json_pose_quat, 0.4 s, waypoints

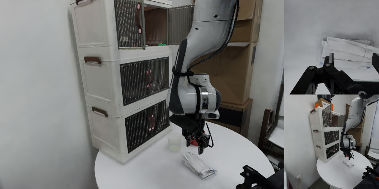R 492 5 131, 0 0 -100, 100 7 0, 66. Camera 1 491 596, 86 -42 -29, -45 -89 -6
{"arm": {"position": [0.492, 0.005, 0.131], "rotation": [0.000, 0.681, 0.733, 0.000], "gripper": 0.066}}

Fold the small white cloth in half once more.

{"done": true}
